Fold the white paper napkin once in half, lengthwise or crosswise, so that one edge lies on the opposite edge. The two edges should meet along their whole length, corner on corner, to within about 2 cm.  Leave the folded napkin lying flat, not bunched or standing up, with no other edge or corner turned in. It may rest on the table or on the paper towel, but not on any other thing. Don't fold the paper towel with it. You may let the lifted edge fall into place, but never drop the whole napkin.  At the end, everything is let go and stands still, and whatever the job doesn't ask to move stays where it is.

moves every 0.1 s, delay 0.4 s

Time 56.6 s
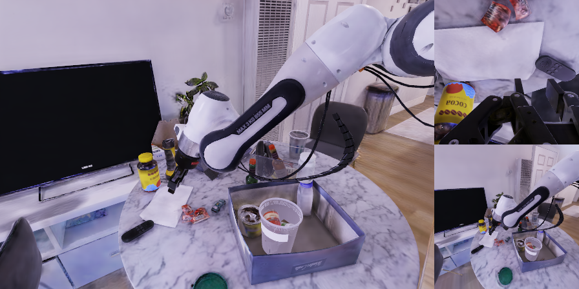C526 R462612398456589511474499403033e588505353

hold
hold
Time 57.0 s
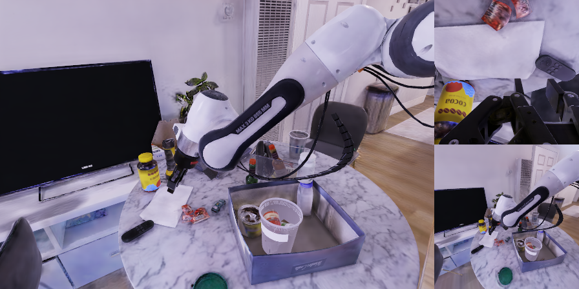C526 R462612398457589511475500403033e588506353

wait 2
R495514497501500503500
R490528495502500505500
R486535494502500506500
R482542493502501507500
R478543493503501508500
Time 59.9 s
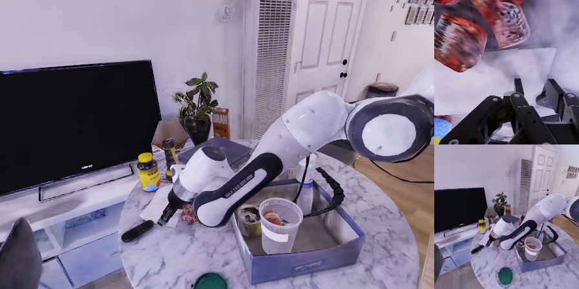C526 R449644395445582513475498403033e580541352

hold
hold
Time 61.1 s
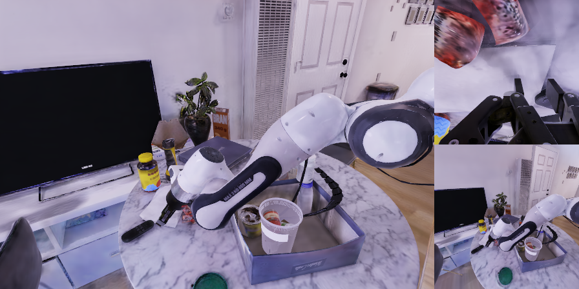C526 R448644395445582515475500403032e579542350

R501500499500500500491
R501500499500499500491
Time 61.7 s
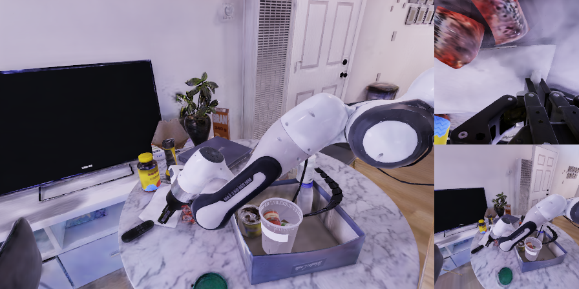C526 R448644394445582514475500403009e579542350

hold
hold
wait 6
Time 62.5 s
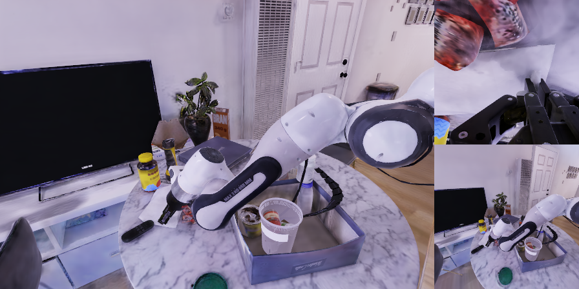C526 R448644394445582514475500403009e579542350

hold
hold
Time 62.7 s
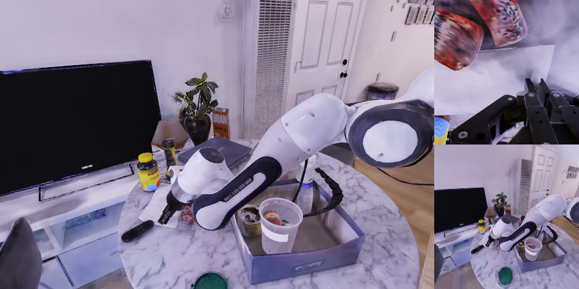C526 R448644394445582514475500403009e579542350

hold
hold
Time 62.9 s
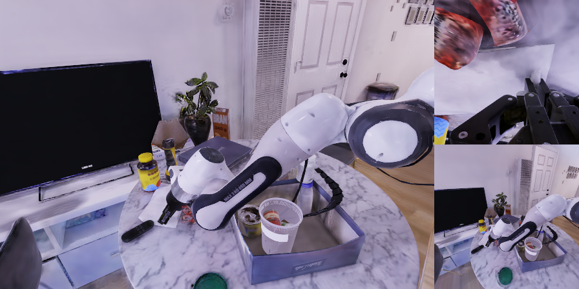C526 R448644394445582514475500403009e579542350

hold
hold
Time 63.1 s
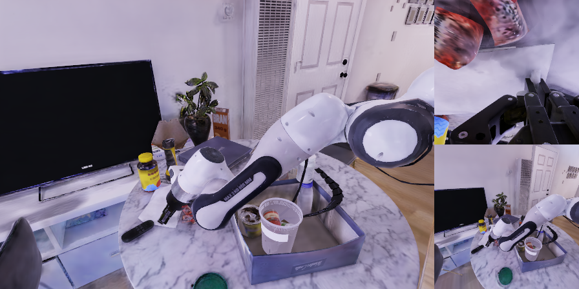C526 R448644394445582514475500403009e579542350

hold
hold
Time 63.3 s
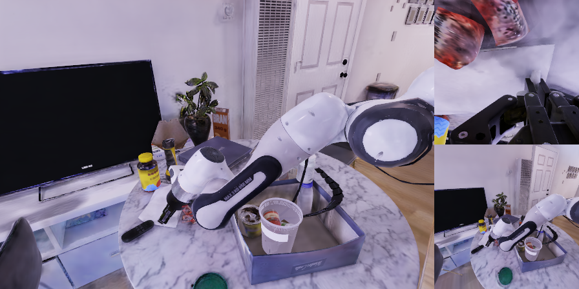C526 R448644394445582514475500403009e579542350

hold
R497495506500505500491
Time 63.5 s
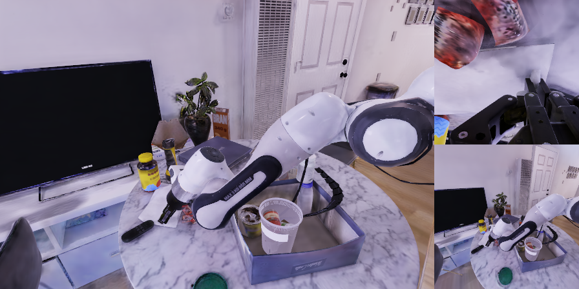C526 R448644394445582514475500403009e579542350

R495489511500509500491
R495477514500510500491
R494468513501508500491
R496460512500506499491
R501457511500504498491
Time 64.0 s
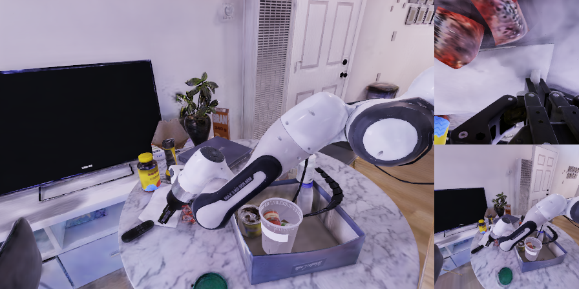C526 R448643395445582514474500403009e579542350

R508459516499504497491
R513462522499504497491
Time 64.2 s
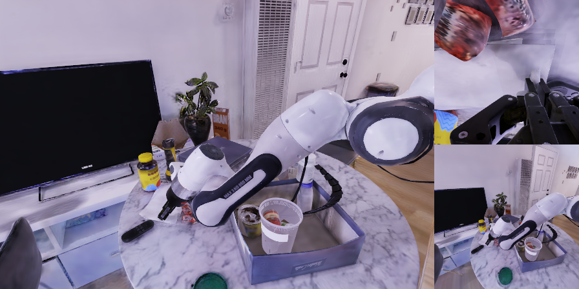C526 R447640397444581517471500404009e579540350

R516473523498504497491
R516484519498504498491
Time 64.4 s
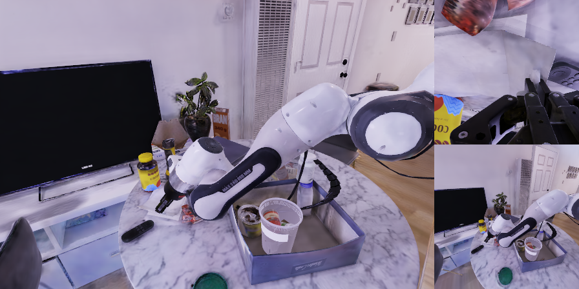C526 R446634399443580518470500405009e579537350

R513493512498503498491
R509498506498503498491
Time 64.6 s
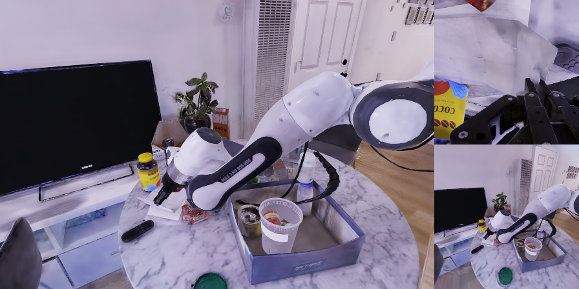C526 R446627401443580519469501405009e580532351

R506499504498502499491
R504498504498502500491
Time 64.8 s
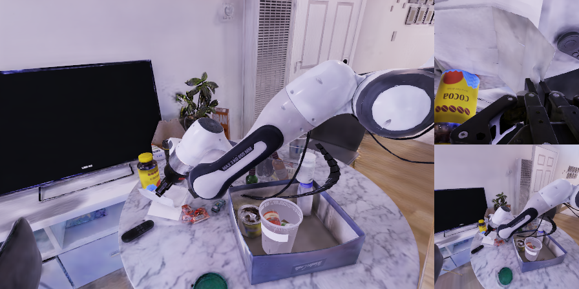C526 R447622406444580521467501406009e581528352

R504497506498503500491
R504496507498503500491
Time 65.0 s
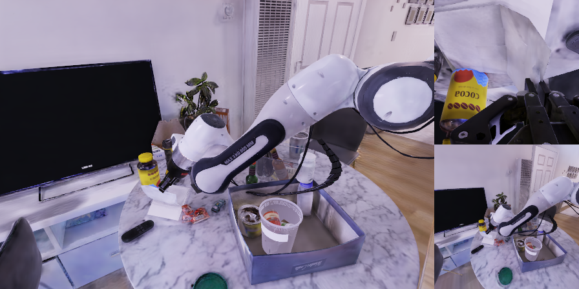C526 R449621408445581521466501406009e582526353

R502496505
R501497502
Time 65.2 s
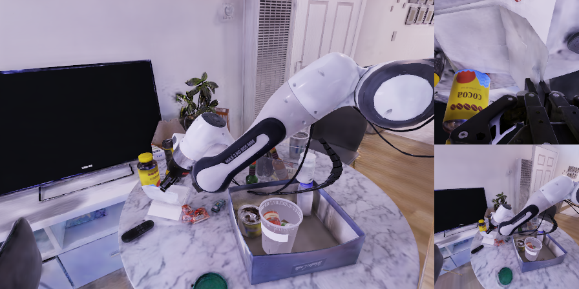C526 R450621409445581521466501406009e582525354

hold
hold
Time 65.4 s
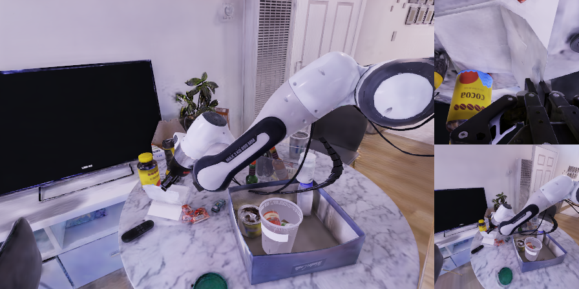C526 R451620410445581521465501406009e582525354

hold
hold
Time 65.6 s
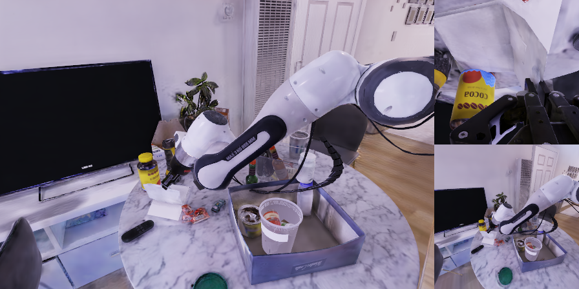C526 R451620411445581522465501407009e582524354

hold
hold
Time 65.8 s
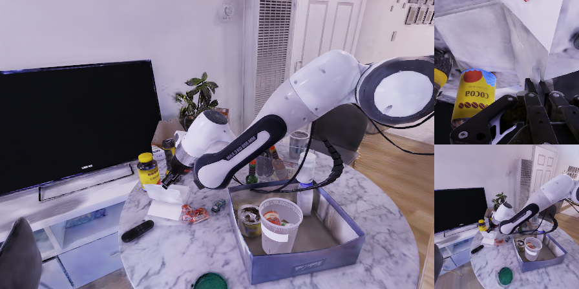C526 R452620411445581522464501407009e582524354

R499500498
R500501498
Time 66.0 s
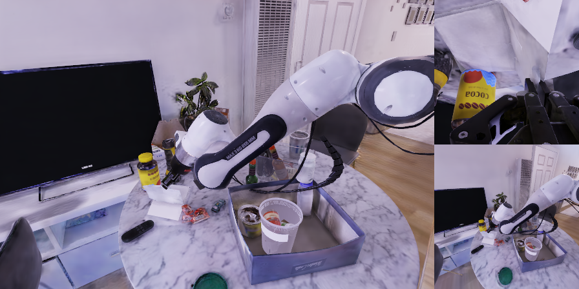C526 R452620411445581522464500407009e582524354

hold
hold
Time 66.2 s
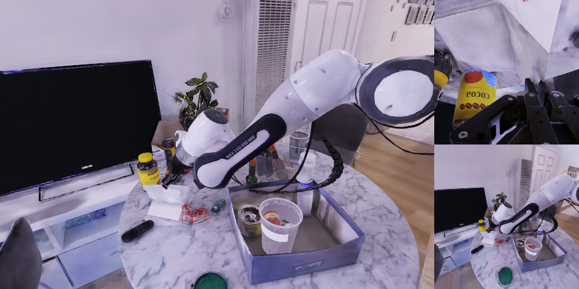C526 R452619412445581521463500407009e582524354

hold
hold
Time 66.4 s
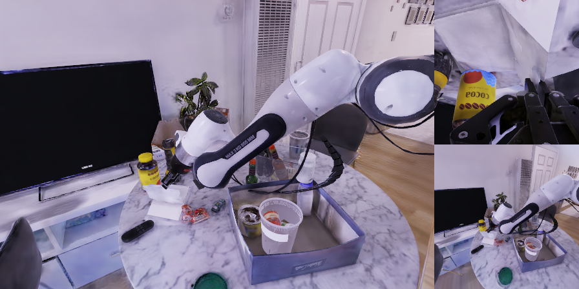C526 R451619411445581521463499407009e582524354

hold
hold
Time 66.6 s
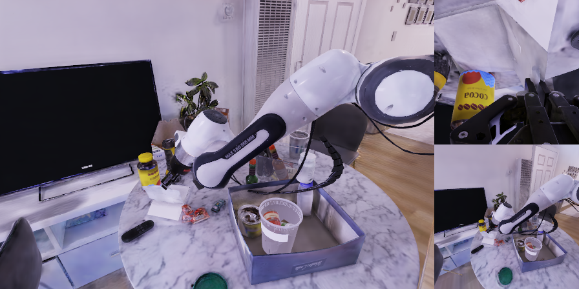C526 R451620411445581521463499407009e582524354

R506504515501503500491
R511508527501506500491
R514516535501506501491
R514523537501506503491
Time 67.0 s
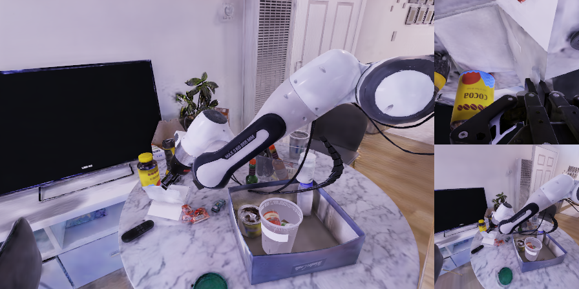C526 R451620411446581521463499407009e582524354

R512526537500504503491
R508525536501503504491
